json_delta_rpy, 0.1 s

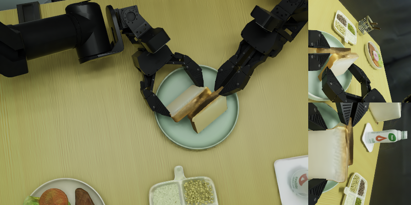R 428 76 44, 78 45 -42, 51 -86 1, 94. L 414 160 88, 60 -69 -41, -80 -46 -39, 10. Camera 566 -31 1080, -15 3 -99, 18 98 0

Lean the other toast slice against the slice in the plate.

{"right": {"position": {"x": 0.2, "y": 0.3, "z": 0.4}, "rotation": {"roll": 0.2, "pitch": 0.0, "yaw": 0.0}, "grip": 1.00}, "left": {"grip": 0.03}}
